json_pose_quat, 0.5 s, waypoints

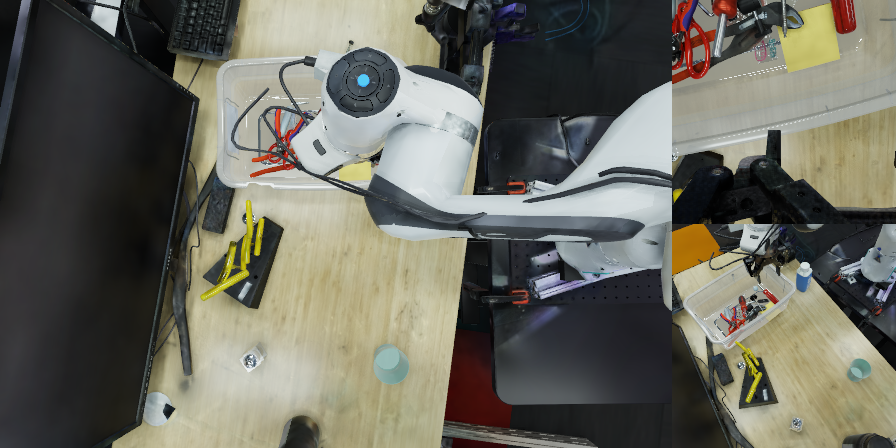R 515 -153 274, 0 0 -100, -97 26 0, 68. Camera 544 3 1029, 0 -5 -100, -100 2 -1
{"arm": {"position": [0.515, -0.153, 0.274], "rotation": [0.002, -0.610, 0.792, -0.002], "gripper": 0.068}}

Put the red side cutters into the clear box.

{"arm": {"position": [0.516, -0.154, 0.271], "rotation": [0.001, -0.610, 0.792, -0.001]}}
